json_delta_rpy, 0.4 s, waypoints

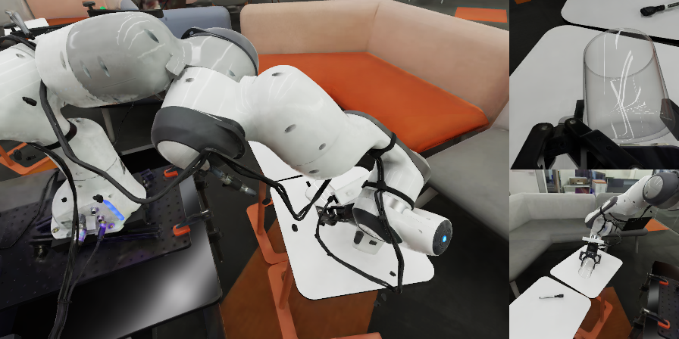R 559 -124 34, -14 81 -58, 98 17 0, 78. Camera 218 -540 695, 20 68 -70, 94 -34 -7

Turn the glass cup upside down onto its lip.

{"arm": {"position": {"x": 2.7, "y": -9.8, "z": 43.0}, "rotation": {"roll": -11.0, "pitch": -2.1, "yaw": 2.1}, "grip": 0.63}}
